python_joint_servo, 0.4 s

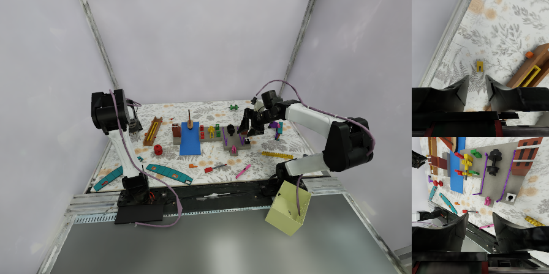R joints 13 61 44 -34 -23 21, 233 -166 148, 48 52 -71, 16 -85 -51, 61. L joints 13 103 54 2 -11 -11, 409 434 35, 60 35 -72, 49 -87 -2, 44. Camera -381 67 707, 73 -6 -69, -8 -100 0
right.servo_j([0.232, 1.057, 0.768, -0.601, -0.396, 0.361])
right.gripper.move(0.061)
left.servo_j([0.234, 1.804, 0.948, 0.032, -0.201, -0.188])
left.gripper.move(0.044)

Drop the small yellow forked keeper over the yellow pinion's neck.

right.gripper.move(0.060)
left.servo_j([0.237, 1.874, 0.982, 0.089, -0.183, -0.173])
left.gripper.move(0.045)
